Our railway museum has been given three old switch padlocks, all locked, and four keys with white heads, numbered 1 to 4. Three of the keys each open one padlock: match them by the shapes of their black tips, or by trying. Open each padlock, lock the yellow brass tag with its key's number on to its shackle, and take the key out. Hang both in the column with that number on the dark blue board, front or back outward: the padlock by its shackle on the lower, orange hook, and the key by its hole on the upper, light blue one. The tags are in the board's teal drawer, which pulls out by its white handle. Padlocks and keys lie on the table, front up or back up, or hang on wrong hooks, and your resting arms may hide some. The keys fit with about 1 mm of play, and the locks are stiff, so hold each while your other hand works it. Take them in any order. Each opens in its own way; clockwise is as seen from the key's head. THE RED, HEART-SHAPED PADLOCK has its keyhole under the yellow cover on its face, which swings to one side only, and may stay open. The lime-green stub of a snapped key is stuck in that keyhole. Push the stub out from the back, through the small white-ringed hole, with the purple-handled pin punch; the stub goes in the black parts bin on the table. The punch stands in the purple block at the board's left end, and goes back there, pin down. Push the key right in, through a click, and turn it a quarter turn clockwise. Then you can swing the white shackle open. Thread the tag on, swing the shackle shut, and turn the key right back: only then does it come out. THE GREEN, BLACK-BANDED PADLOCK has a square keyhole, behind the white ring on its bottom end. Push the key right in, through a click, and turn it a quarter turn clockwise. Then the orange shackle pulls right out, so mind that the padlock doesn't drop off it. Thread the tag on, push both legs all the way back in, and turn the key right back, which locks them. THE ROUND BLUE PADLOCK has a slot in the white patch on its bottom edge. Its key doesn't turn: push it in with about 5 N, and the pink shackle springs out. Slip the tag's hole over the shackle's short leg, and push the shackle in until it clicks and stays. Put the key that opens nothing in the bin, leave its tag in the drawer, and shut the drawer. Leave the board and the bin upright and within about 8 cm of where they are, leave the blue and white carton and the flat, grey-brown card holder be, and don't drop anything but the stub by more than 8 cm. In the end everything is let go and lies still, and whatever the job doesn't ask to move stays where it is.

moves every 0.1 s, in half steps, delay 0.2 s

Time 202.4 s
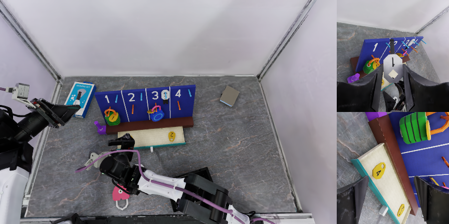C562 R454698315460550577511419558085 L424638330554517583579455458034

R567512392493416381500 L549500509577556622490
R568508394491414383500 L551508517581558621490
R564504395492414387500 L557520526586560616490
R559496398493412391500 L561524533590562613490
